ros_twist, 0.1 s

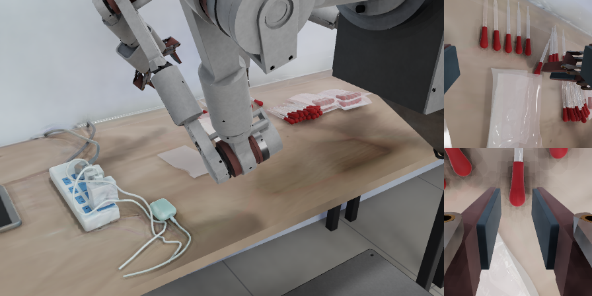R 587 -18 54, 7 -3 -100, -48 -88 -1, 22. L 574 187 179, 47 -57 -67, 1 -75 66, 77. Camera -372 612 569, 74 -45 -50, -53 -85 -1

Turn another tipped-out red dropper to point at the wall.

right_twist: {linear: {x: -0.001, y: 0.002, z: -0.059}, angular: {x: 0.00, y: 0.00, z: 0.00}}
right_gripper: {position: 0.023}
left_twist: {linear: {x: 0.000, y: 0.000, z: 0.000}, angular: {x: 0.00, y: 0.00, z: 0.00}}
left_gripper: {position: 0.078}
